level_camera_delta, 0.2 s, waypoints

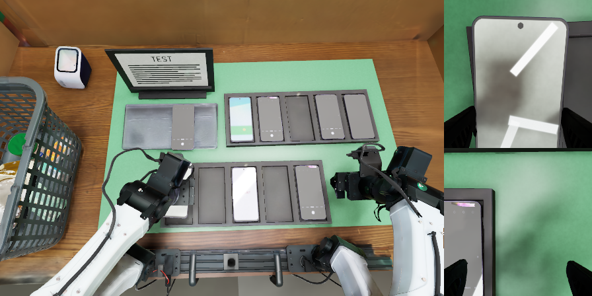R 359 697 145, -1 94 33, 100 0 3, 89. L -129 719 129, 3 96 29, 100 -2 -5, 76. Camera 791, 0 94 33, 100 0 0

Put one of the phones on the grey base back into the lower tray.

R500500500500500500501 L500500492505493502489
